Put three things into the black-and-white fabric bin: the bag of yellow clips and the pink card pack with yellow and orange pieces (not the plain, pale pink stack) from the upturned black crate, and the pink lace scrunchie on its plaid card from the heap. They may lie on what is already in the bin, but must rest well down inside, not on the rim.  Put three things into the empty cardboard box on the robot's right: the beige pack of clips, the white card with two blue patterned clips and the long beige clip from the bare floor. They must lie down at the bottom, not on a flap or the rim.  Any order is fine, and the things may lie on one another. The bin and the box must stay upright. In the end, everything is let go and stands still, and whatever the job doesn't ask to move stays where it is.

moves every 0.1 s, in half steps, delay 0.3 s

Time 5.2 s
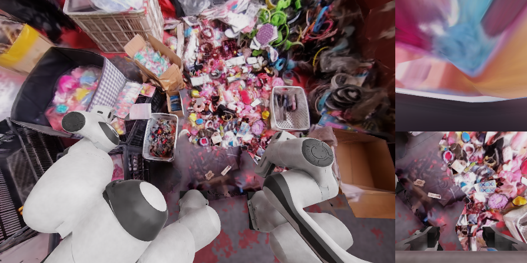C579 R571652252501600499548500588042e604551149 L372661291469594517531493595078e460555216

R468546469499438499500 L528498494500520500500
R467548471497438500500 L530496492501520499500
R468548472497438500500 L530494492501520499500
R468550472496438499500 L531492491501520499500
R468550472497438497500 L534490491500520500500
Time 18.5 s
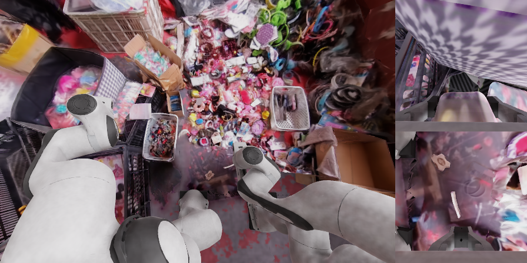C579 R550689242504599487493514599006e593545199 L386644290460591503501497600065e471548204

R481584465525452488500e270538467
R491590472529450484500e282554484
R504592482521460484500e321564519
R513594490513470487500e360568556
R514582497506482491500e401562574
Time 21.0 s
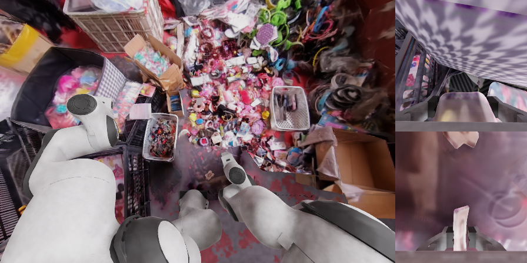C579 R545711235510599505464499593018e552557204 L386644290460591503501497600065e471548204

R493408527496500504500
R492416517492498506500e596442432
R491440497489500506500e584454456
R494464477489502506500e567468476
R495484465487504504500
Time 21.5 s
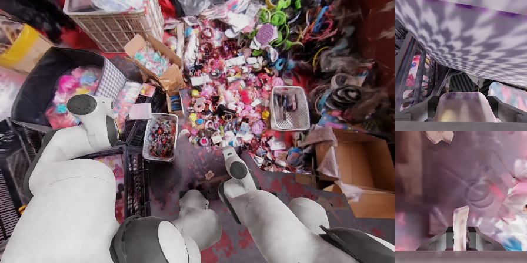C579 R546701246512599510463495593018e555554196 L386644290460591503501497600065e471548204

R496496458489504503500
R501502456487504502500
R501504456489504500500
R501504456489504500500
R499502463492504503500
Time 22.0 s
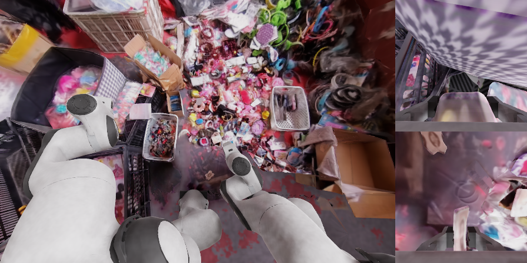C579 R545696249510599510463495593018e561550192 L386644290460591503501497600065e471548204

R498500473493504504500
R500500486496502504500
hold
hold
R502500507
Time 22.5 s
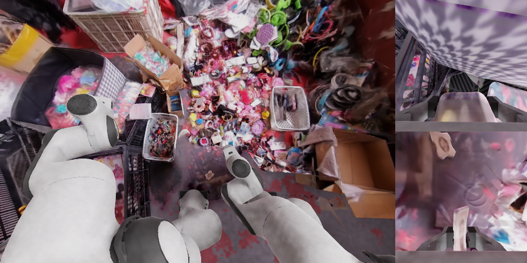C579 R546697243510599505464499593018e563549191 L386644290460591503501497600065e471548204

R503500508
R502500507
R500500506
R500500506
R499500504
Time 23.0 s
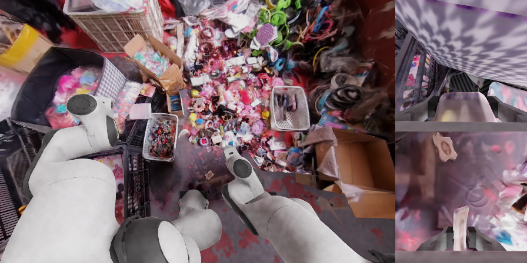C579 R546696243509600504465499594018e565549192 L386644290460591503501497600065e471548204

R499500504
R499500504
R502496513500508503500 L500496500
R505492518499516507500 L501490501500502500500
R513480535493540519500 L500482503500504500500
R519470546489560528500 L501476504499506499500
R525458549484578540500 L503466506499508499500
R528448546481586548500 L504460507497512497500
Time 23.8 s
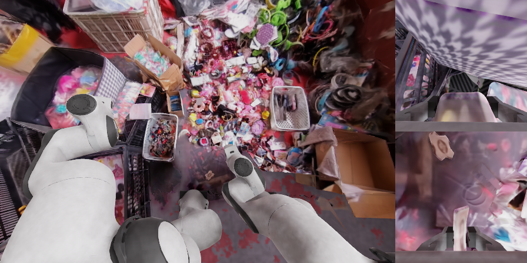C579 R547696246508600504470498595018e569548194 L386644290459591503501497600065e471548203

R543432542485590538500 L506450508496514496500
R554420536488590527500 L507444510494516494500
R573404526492590514500e687490410 L507434513493516493500
R594392518493594504500e667498367 L509430514493518493500
R611382512496598496500e646506332 L509426517493518493500
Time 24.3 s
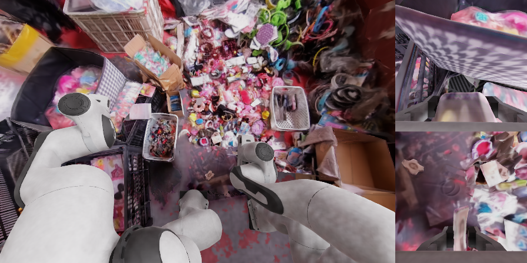C579 R554690256492600499512502599018e584546198 L386638290459591507505495600065e472547200

R623374508497600494500e624514311 L507426518493518493500
R627374501500600492500e597524302 L505430521493520493500
R620380494500594492500 L502432527493522493500
R607394487498586493500 L498440531491522492500
R602406484498582493500 L494446535491522492500
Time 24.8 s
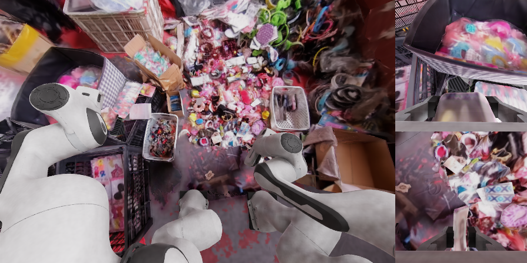C579 R571674262492600499559505581018e606545183 L386626292462592510513494599065e474546196

R602416484497580492500 L488454541493518493500
R603424483497580492500 L481462546491514494500
R609430480499580496500 L471472556491508494500
R610434478499582499500 L466482564491506497500
R613440473500582500500 L459492571491506497500
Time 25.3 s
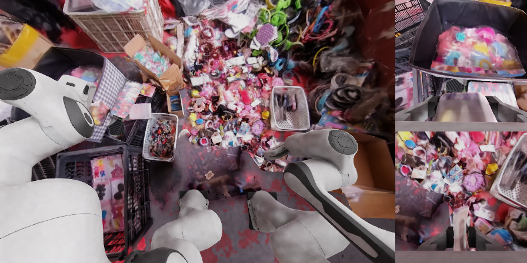C579 R597654261500600501595500533018e611550155 L385613296466593514524494597065e474546197

R613446473499580501500 L455498576491506497500
R614452468499580501500 L449504576490504496500
R615456467500580503500 L446508576491504497500
R618462467500580503500 L442510575491504497500
R618466467499578504500 L442512575491504497500
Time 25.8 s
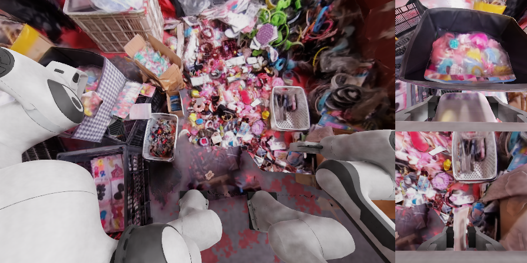C579 R621643257502600501598499481018e604553145 L380610305466593514525494597065e471548205

R618474470499578504500 L445512575493504496500
R623480474497578503500 L445510575493504496500
R627490478494578503500 L448510574493506496500
R633498481492576503500 L448512574493506496500
R640506485487574504500 L453512572493506496500
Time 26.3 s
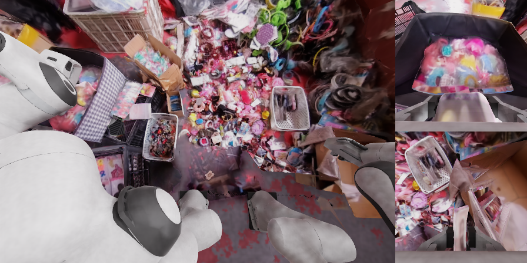C579 R645635250502600503576501435018e598553144 L371610316466593514524495597065e465555217

R646512490487570504500 L456514569493506496500
R651522496486568506500 L460514564494506494500
R654530502486568506500 L464514560496506496500
R654536507486568506500 L468512553496506496500
R654540510486566503500 L473512549496506496500
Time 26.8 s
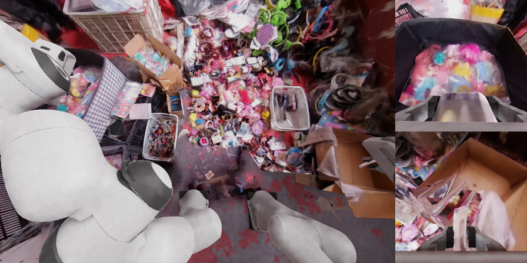C579 R671634243502600499540499408018e599549156 L363611325465593513524496597065e459563227

R636538512487556502500 L477512541494506494500
R619534515486548500500 L481512537494506494500
R587528517489536500500 L486512531497506494500
R563522519492526500500 L491514527497506494500
R536514518494516500500 L496514521497508494500
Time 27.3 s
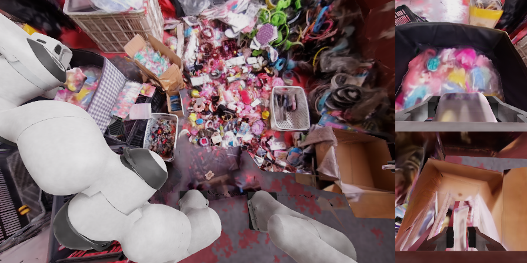C579 R697639240497600494503494400018e606545178 L358611331465593512524496597065e455569233

R517510517499510501500 L499512516496508493500
R507504515500506503500 L502512513496508493500
R502502513503506503500 L503512511496506493500
R500502511503506503500 L503512511497506494500
R499504513 L500510511499506496500
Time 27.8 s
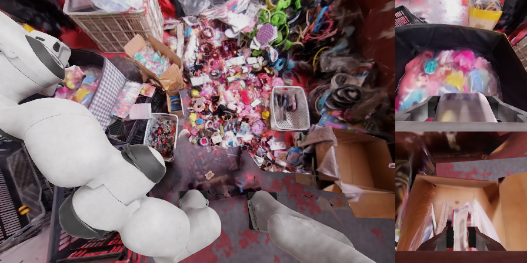C579 R705641241498599490494489401018e609546190 L357611332465593512524496597065e453573235

R499504510 L499506510
R500504508 L500500506
R499502507 L500496503
R499500504 L501494501
L501494499
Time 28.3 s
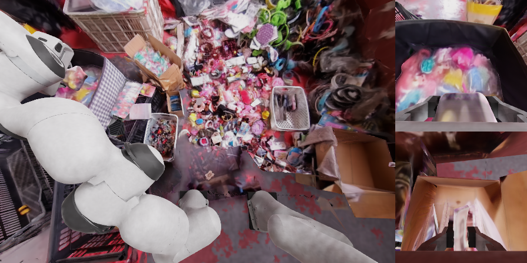C579 R705641242497600491492491401018e609546191 L357613334468594512526497596065e451575236

hold
hold
hold
hold
hold
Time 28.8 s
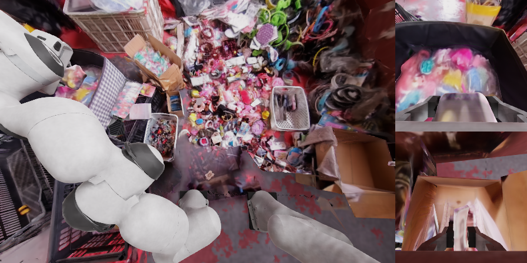C579 R705641243496599491491490401018e610546193 L357612334468594512527497596064e451575236

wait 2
R500520500 L501512499
R503540500 L500520500
R510586501 L497538500
R517626503 L494550506
R525664500497494497500 L490566510501498501500
R531686494494494497500 L487576513
R535694492494494497500 L486576514
R538696492494494497500 L486572514504498504500
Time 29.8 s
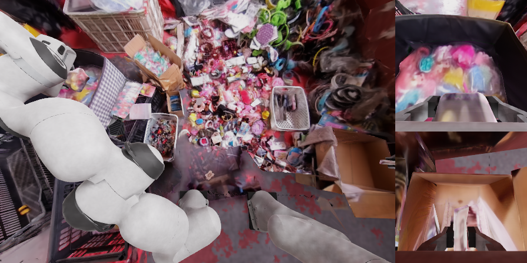C579 R705650244494600493489492401018e612548199 L357617333469595510526498596064e451576237

R538688492496494496500 L490556513504498504500
R539678494496494496500 L492544511504498504500
R540648496497494497500 L493534510506498506500
R537622499499494496500 L493530510507498504500
R533592501500494497500 L494530509507496504500
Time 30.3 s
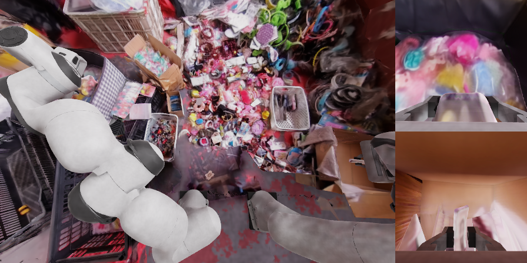C579 R708686244494599491489490401018e621561222 L355631334470595509527500596064e450579239

R527572501503494497500 L497530509506496503500
R523556500503494497500 L497528509506496503500
R520548500503494497500 L497524509507496504500
R517534497503496497500 L496516510507496504500
R517524497503496497500 L497510509506496506500
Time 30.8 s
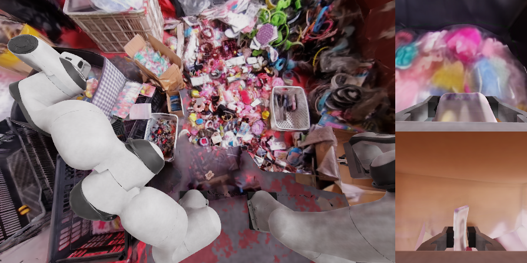C579 R710703244494599489490488401018e629573231 L355636334470595509527500596064e449580239

R515516495504496496522 L497506509506496506514
R514510497504496496522 L497504509506496506514
R513510496504496496513 L497502509504496504510
R511510494503494497500 L499504507504496504500
R508508494 L499504507504496504500
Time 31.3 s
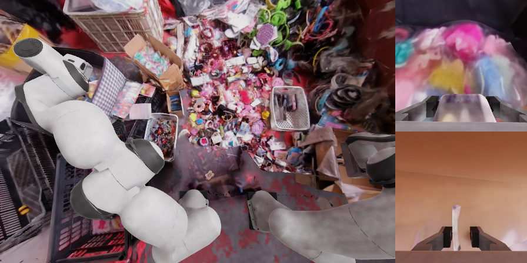C579 R711706244494599489490488401033e631575233 L355638334470595509527499596073e449580239

R507506496 L500504506
R504504499
hold
hold
hold
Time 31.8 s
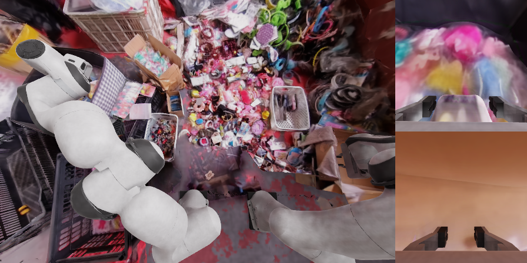C579 R713707244495599490492490401038e632576232 L355638336468594511525497597077e449580240

hold
hold
hold
hold
hold
R497478500 L501478496
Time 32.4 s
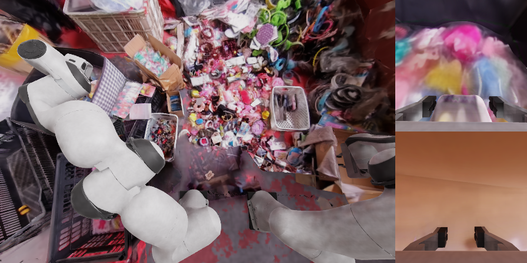C579 R713708244496599490492490401038e632576232 L355639336468594511525497597077e450580240

R494458500 L503458494
R487422499500502500538 L511424488
R477388500500502500538 L518396481
R455350501500502503524 L543372470
R432326498 L567362459496500496500
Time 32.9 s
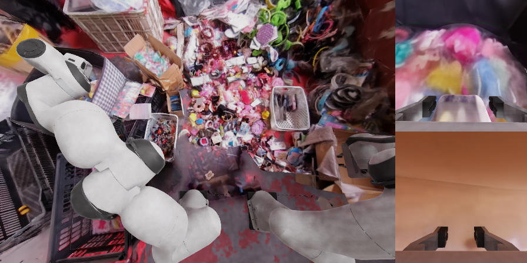C579 R714706244497599490492490401052e630574231 L355636336466593512526497597077e451578239

R414312497500504506500 L604386459493484493500
R401310496502504507500 L634418457487468490500
R385318495503506508500 L659458462486456489500
R373330494504506507500 L672486469484450490500
R354350493507492507500 L673508467484448490500
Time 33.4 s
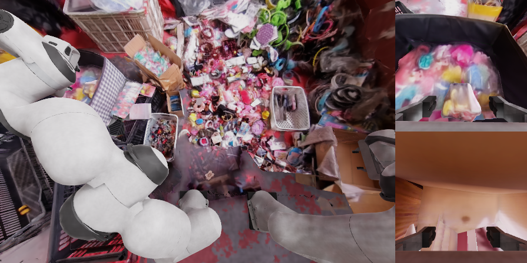C579 R712681246499599488494488401076e621562223 L363615333465593511522496597077e456570234

R340366496509480508500 L670516462484448490500
R322390497511468508500 L663524455486448492500
R313406498513460507500 L659526448486448492500
R303426502514456505500 L656532442486446492500
R302442503513454504500e458524307 L655536441486446492500
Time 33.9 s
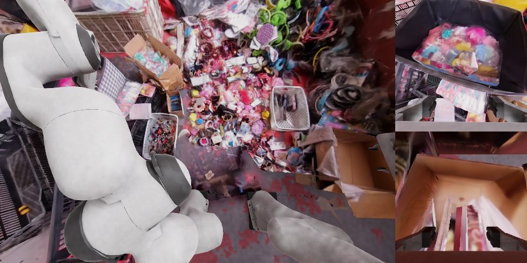C579 R693648249500599488502488401076e608547190 L397613332469595492488504599077e471561230

R302468509511452503500e462530341 L652542444486448492495
R305486512508452500500 L652544446484448493495
R315514516506452497500 L652550458486446492495
R322532520506450497500 L655556466487446490495
R331552528507450496500 L654562482487444487495
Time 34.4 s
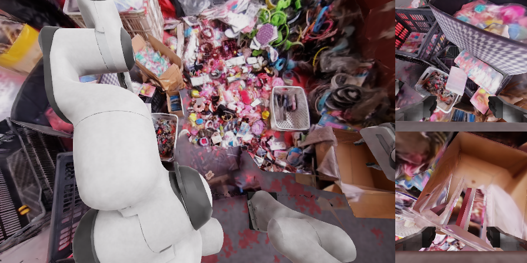C579 R660636255499600496532496405076e603547161 L425622325476594476456512589067e479557227

R338566538508450497500 L653566492487444487495
R341574541508450497500 L644572509486444486500
R344576544507450498500 L638578522484444488500
R347578547506450497500 L631586540484444488500
R348580551504450499500 L625588554484444488500
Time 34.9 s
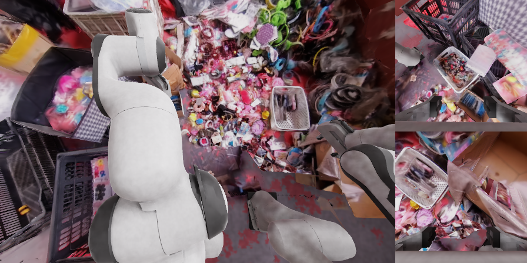C579 R629643264501600500559500419076e602548157 L453634323489593464429518568060e485558229

R351584551504450499500 L619590570483446489500
R352588552504452499500 L616590579483446489500
R357594551503452497500 L612596586483448489500
R361602552503452497500 L609600589484448488500
R367610552500466497500 L598610580486458489500
